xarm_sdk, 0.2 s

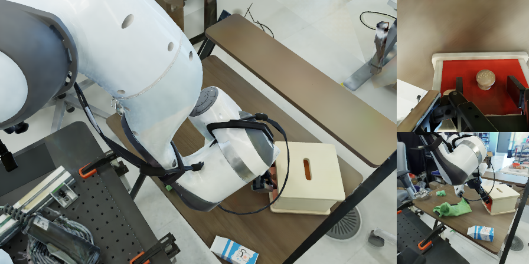R 658 -115 65, 42 -30 -86, 59 81 0, 58. Camera 324 -296 791, 29 45 -84, 84 -54 0
arm.set_servo_cartesian([657.8, -115.1, 64.8, 179.9, 31.1, 144.1])
arm.set_gripper_position(556)

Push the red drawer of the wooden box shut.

arm.set_servo_cartesian([658.9, -115.4, 64.9, 179.8, 30.9, 144.2])
arm.set_gripper_position(562)
